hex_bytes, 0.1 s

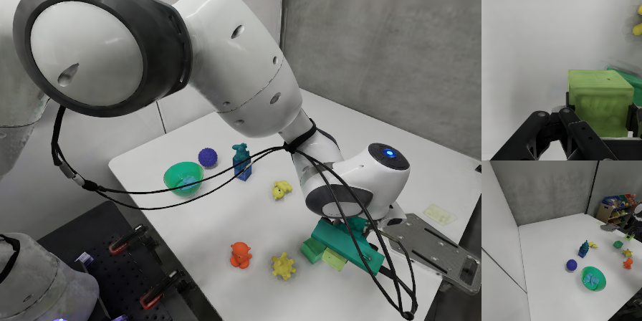R 244 611 299, 0 100 0, -76 0 65, 48. Camera 737, -1 68 73, 100 2 0

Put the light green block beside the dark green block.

8247CB8B17FB7FC71AE79
